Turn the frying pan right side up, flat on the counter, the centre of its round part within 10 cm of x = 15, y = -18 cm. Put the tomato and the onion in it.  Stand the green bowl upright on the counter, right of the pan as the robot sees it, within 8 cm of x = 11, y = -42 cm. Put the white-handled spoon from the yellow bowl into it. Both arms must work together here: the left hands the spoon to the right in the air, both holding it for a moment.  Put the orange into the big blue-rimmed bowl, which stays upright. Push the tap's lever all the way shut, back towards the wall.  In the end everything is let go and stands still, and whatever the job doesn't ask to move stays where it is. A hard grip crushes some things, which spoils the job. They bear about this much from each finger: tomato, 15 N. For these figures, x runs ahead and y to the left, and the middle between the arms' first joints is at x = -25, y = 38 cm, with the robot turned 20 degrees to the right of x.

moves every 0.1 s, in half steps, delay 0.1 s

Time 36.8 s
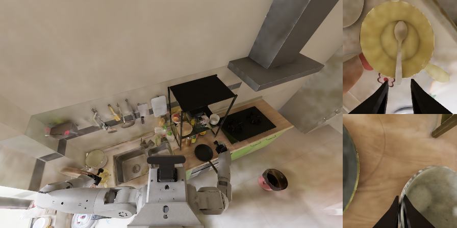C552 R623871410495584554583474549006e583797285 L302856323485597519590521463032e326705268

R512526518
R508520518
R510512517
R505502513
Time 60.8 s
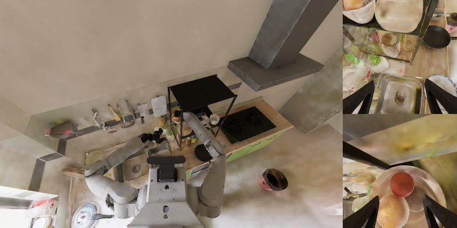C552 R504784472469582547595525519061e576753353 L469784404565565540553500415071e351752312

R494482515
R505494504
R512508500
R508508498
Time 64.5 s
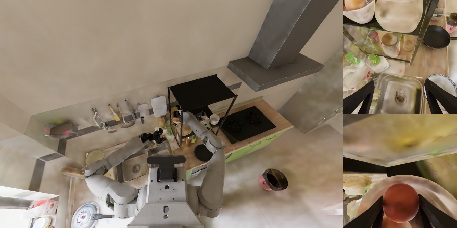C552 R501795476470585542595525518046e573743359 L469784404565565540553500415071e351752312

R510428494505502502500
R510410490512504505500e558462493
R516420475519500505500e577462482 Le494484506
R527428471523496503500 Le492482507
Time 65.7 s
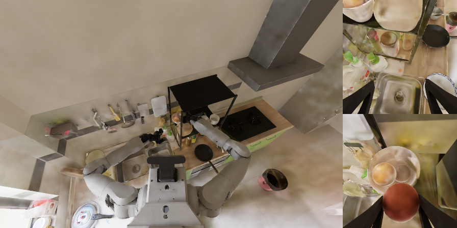C552 R521774451460567562588510546046e614733336 L469784404565565540553499415071e349748314

R598494384530476500500e607470360 L501504497
R580498401522482499500e585474381 L503506496
R588506400519488501500e579472375 L505498509
R570506424513492502500e556476404 L504496511
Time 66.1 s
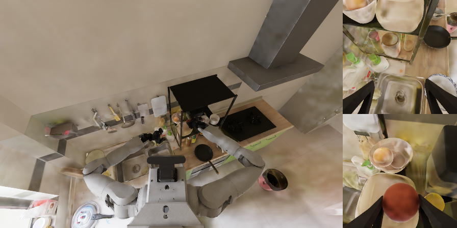C552 R534773437454558567583502555046e629729319 L469784405565565540553500415071e349747314

R577512425511496503500e553472402 L505492520498500501500e506484524
R556508448508498502500 L507494512e503482521
R563512444505500502500 L508482530499502503500
R540504461 L506484527
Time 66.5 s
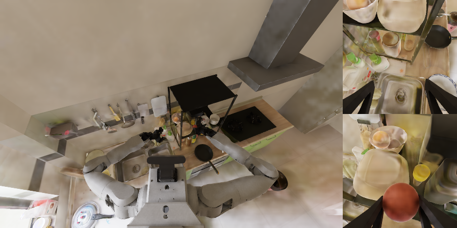C552 R548776425452554569582499557046e638725301 L469784408564566540553499415071e350745317

R549508448506500506500 L512484534497502504500
R541506463505500504500 L511492519
R563528449501502502500 L516486537497502504500
R579544433502502503500 L516478557497502506500e529476557
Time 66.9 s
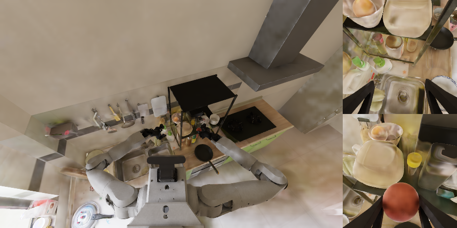C552 R556777418451550571582499557046e642721292 L470781413563568539553499415071e353745322

R579572433498502501500 L523472574496502509500e540466572
R582600442493506495500 L531462579498502508500
R562610468492506493500 L538460580498502505500
R535618480489502492500 L542474571497502506500
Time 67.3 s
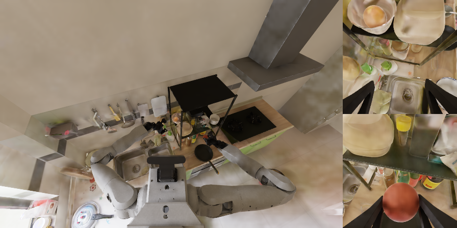C552 R574795405455554571584499554046e644717281 L474777427559572536552499415071e361740335

R524622489487500493500 L543488565495502507500e557466569
R517624493485500494500 L549492562497502506500e558460566
R522624494487502493500e481562524 L550486564498500505500
R521626493487502493500e478568522 L551478567499498503500
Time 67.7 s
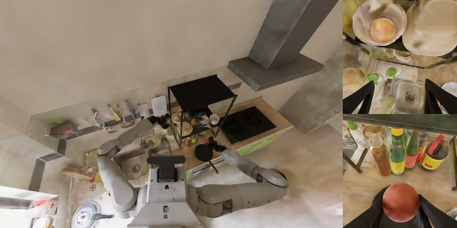C552 R582819402460563566585499552046e642724285 L481777440555577533552500415071e372735347

R523644487484502493500e474576524 L555490554497500504500
R529668482482504492500e468584529 L555502549e567468550
R513652479484502495500e467578527 L552508544496500505500e562464545
R497612483490500499500 L547498547
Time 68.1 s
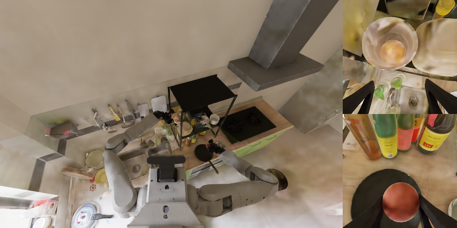C552 R589844402466571562587498550046e638736290 L490777451553579532553499415071e384731356

R487574498496498500500 L544486546499500503500
R493558513 L540498535
R495558512 L532514524497500506500e547472526
R494562506500500500500 L523522517495500507500e542470522
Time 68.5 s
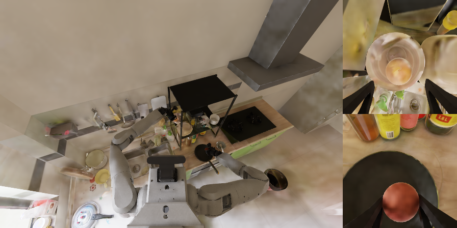C552 R589861401467574559587499550046e633746294 L497776459551580532554500416071e395727363

R490566499 L514520513496500509500
R482564501 L512510514497500506500
R480548505 L509512504497500506500
R485536506e474538503 L504520500497500506500
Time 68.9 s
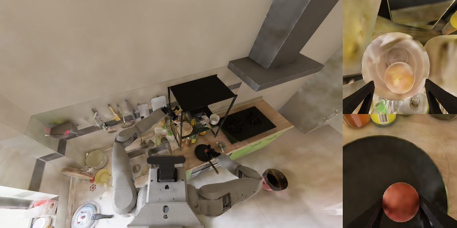C552 R590874401469575558587498549046e628754297 L500780462547583530554500416071e402724366

R489516504e485524497 L503512498
R493508499 L502506499e506490503
R495504496
R495496503
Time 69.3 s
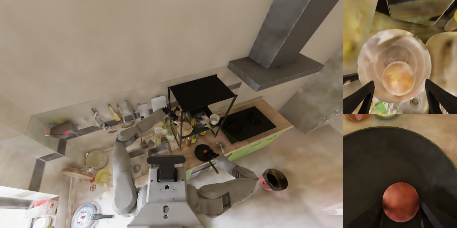C552 R588879400468575557587499550046e625758297 L500783461544585528554500416071e403723366

R494492506 L501496502
R494492506 L501496502
R496494505
R497496504
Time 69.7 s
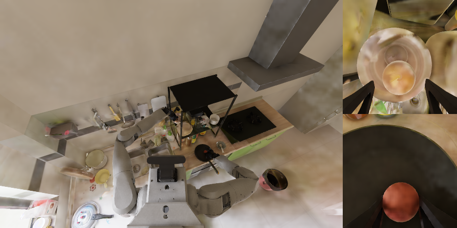C552 R588879400468575558587499550046e625758297 L500783461544585528554500416071e403723366

hold
hold
hold
R498500501501500502516
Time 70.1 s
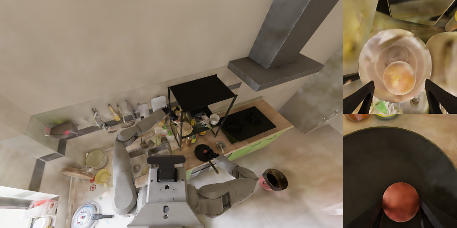C552 R588878400467575558587499550046e625758297 L500783462544585529554500416071e403723366

R500500500501500502516
R500500500498500501509
R501502497
hold
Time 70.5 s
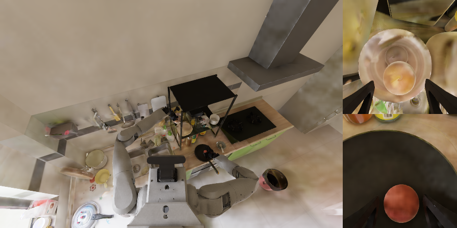C552 R587878401466574558586500550062e625758297 L500783462544585529554500416071e404723366

hold
R505480488 L500504500491502505500
R511456478 L500506500484504509500
R526430469 L502500503483504510500
R543420467502504499500 L507494505484504509500
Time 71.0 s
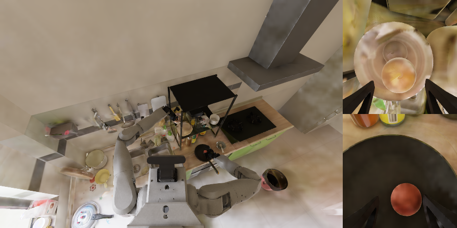C552 R586874399465574558586501551062e627755295 L499785461542588522553496415071e406721367

R563408465510508501500 L506496506486504508500
R575402462514512504500 L501502506486504508500
R587406456515516506500 L502514503490502506500
R595406456517518506500 L505524504496500505500e531526501
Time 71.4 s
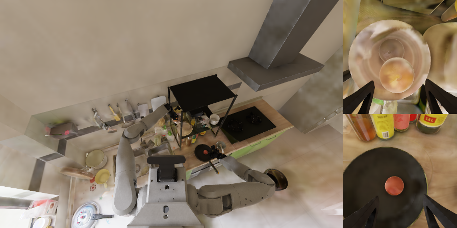C552 R597854393467568565589500546062e638739285 L500785462538592510550488414071e416717370

R584418462517514506500 L509532500e523540496
R571432467512512505500 L509548492
R552452478509510504500 L504556491
R529464486506506503500 L506544494
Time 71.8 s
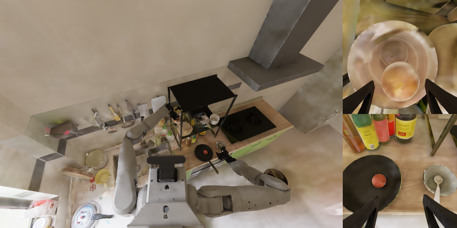C552 R613839387471560574593499537062e644724276 L501788463537592510551489415071e420721370

R511484491 L505522497
R503494496 L503508496
L500502500e502510499
Le502510499
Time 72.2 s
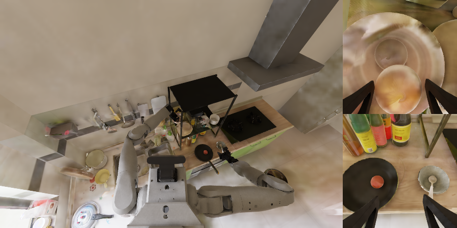C552 R616835385473558577594499534062e645720274 L501794463536593509550488414071e422724370

hold
L499508494
L498504497
hold
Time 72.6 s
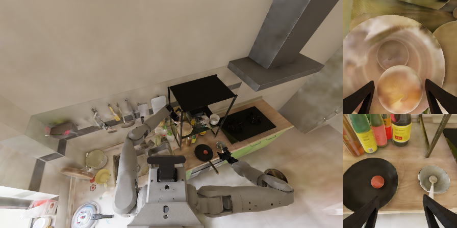C552 R616835385472558577594499534062e645720274 L501793463537593509550489414071e422724369

hold
hold
hold
L502500499500500500482
L502500499500500500482
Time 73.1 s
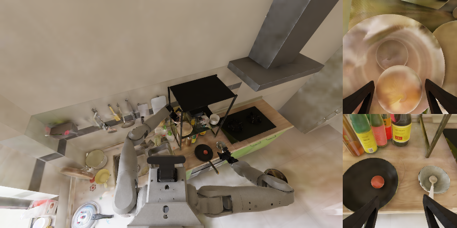C552 R616835385472558577594499534062e645720274 L502794463537593509551488415071e422724369

L502500499500500500492
hold
hold
hold
L500500500500500500506
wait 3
L502472503503500494500
L505444504508498486500
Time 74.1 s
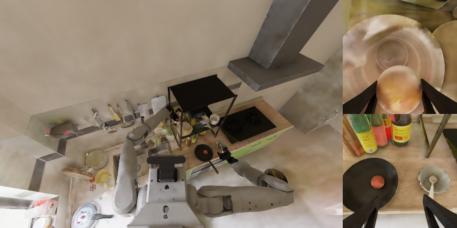C552 R616835385472558577594499534062e645720274 L502793463537593509550488414057e421724369

L498424501510496481500
L483418503513496482500
L467448482513494486500
L459476463510494490500
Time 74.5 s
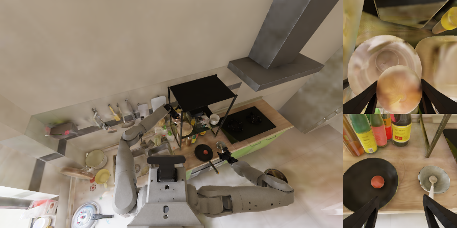C552 R616835385472558577594499534062e645720274 L504779462548586517550489414057e410724367

L454500439507496492500e395512465
L449514433508496493500e397510459
L448500431509498492500
L445490434512496489500
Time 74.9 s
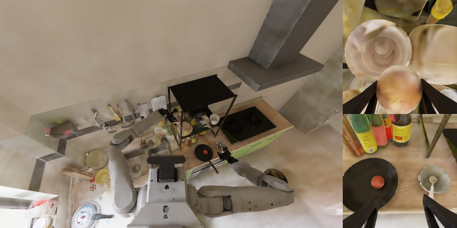C552 R616835385472558577594499534062e645720274 L496778449552582523552491415057e391727360

L441492428513494490500
L439496420513494490500e395502431
L439506408512494489500e395498423
L435508401515492489500
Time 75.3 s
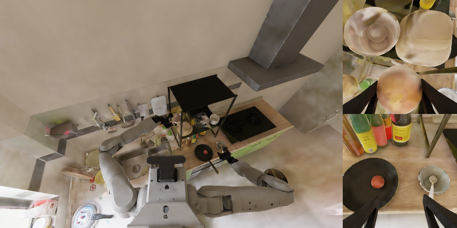C552 R616835385472558577594499534062e645720274 L488776437556576532554495416057e374730350

L447518392515490489500e406518406
L456546376511490491500e419528403
L482582373503492496500
L504604383497494499500
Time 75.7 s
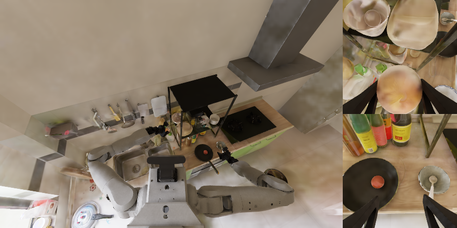C552 R616835385472558577594499534062e645720274 L478781415558569544560501420057e356734333

L526602403496494500500
L537596406496494500500
L538596408497494502500
L538598408497496502500e523576467
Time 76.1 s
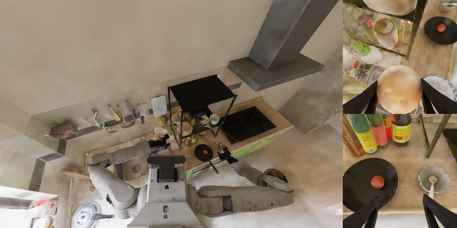C552 R616835385472558577594499534062e645720274 L480803395554571545565500424057e354744325

L537600406496496500500e524582461
L535610403497492502500e528586457
L539622393495492503500e534586454
L545622388494492501500e539588451
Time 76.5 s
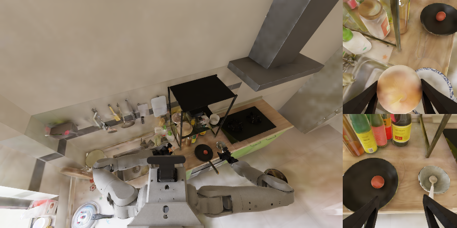C552 R616835385472558577594499534062e645720274 L485818382551572547567501426057e358755320

L539618402494494501500e540580452
L533610420496496500500e538570453
L523594443
L516576463498498501500
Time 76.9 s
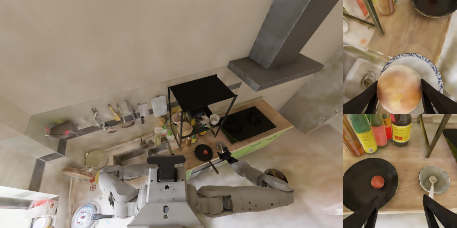C552 R616835385472558577594499534062e645720274 L492843362548575546570499428057e365771310

L513562486
L511560491502496499500e526538472
L514564488e528540468
L512574477
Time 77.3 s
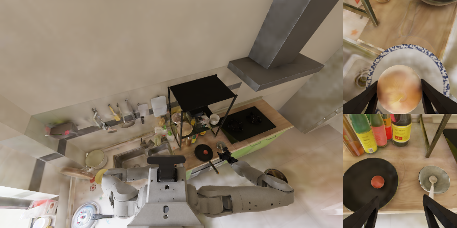C552 R616835385472558577594499534062e645720274 L494853360546574548571501430057e369777307

L512576477
L511568491
L511552499e527526483
L510540501e523524480
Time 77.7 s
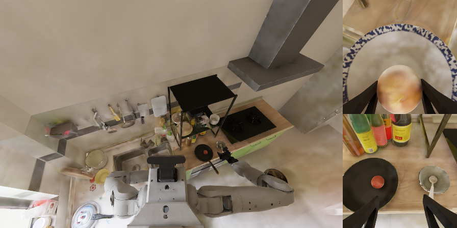C552 R616835385472558577594499534062e645720274 L495870357546575547571500430057e375783302

L508520498
L507510492
L505500497
hold
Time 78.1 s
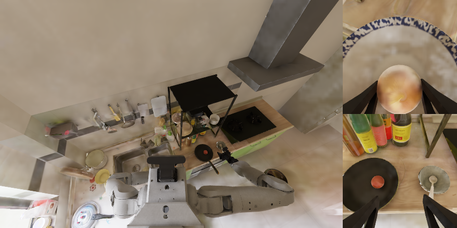C552 R616835385472558577594499534062e645720274 L495874356546575547572500430057e377786300

L504498503
hold
hold
hold
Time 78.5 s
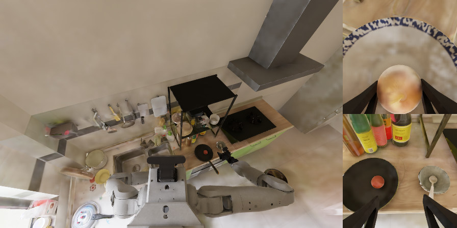C552 R616835385472558577594499534062e645720274 L496874356546575547572500430057e377786300

hold
hold
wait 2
L500500500500500500516
L500498500500500500516
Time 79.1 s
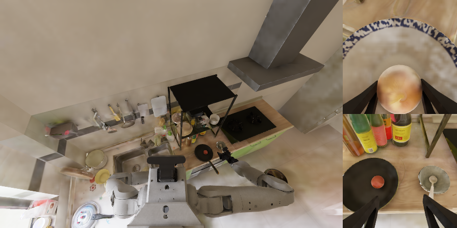C552 R616835385472558577594499534062e645720274 L496874356546575547572500430060e378786300

L500500500500500500509
hold
hold
hold
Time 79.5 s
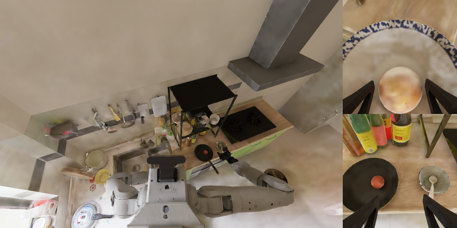C552 R616835385472558577594499534062e645720274 L496874357547575548572500430071e377785300

L490476490
L483452482
L473426481500500500493
L457420492501500502493
L452406525503502501500
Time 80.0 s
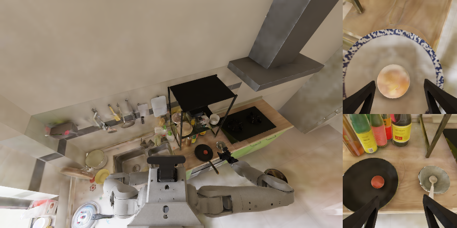C552 R616835385472558577594499534062e645720274 L497864352549574546570498429068e373783299

L454394553504506500500e445452501
L455386580505506497500e450450509
L455390583505506497500
L455398576503510498500
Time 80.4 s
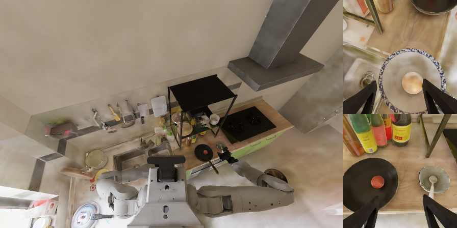C552 R616835385472558577594499534062e645720274 L488841363552572546567499426064e362773301

L457392583505508497500
L455386592508506498500
L458386588506508499500e471452518
L457390583505508497500e475454516
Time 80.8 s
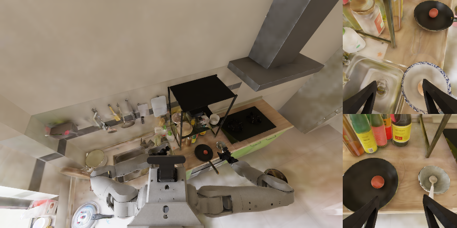C552 R616835385472558577594499534062e645720274 L480819379557569544562499422064e354761307

L459394582505508497500
L460402575502510499500
L459388591505508497500
L469394609505510502500
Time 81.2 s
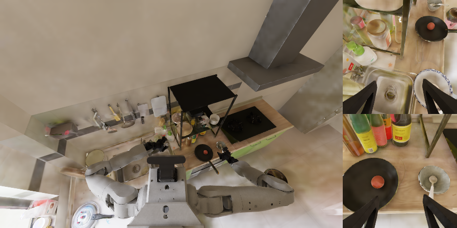C552 R616835385472558577594499534062e645720274 L474798394563567540555498417064e351752312

L480406612503512505500
L503420624499516510500
L525426630497522511500
L543440634496522514500e585456627
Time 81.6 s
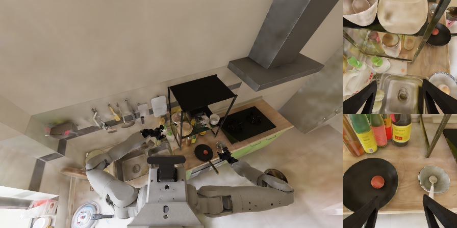C552 R616835385472558577594499534062e645720274 L470782414564569534547499412064e354744324

L553448640494520515500e600446634
L567458641495516516500e616444634
L582462642495512516500e632440633
L597474636494508517500e646444627
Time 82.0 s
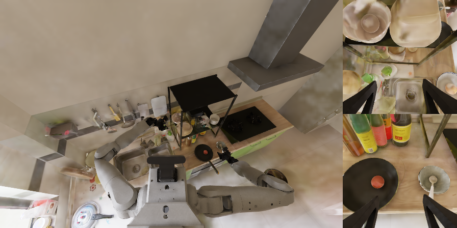C552 R616835385472558577594499534062e645720274 L476778431562574525539499408064e365738340

L607484630495506519500e659446617
L611492624495504519500e667448606
L611496621495502519500e678448597
L606498615495500516500e678448584
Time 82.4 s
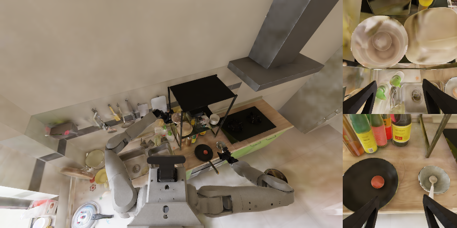C552 R616835385472558577594499534062e645720274 L489776450557580520535499406064e386731357

L602498608495500516500e681450573
L588510588496500518500e668456559
L574522571496500521500e658464545
L557530548495500519500e628476532
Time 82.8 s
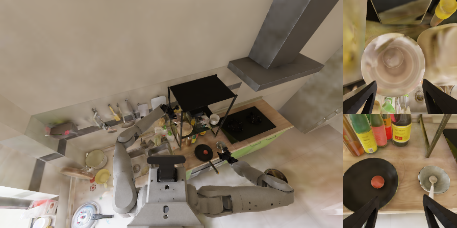C552 R616835385472558577594499534062e645720274 L500778462550585518536499407064e407726366

L539532529496500518500e599486518
L523520512497500511500e556494510
L512504500
L495498503
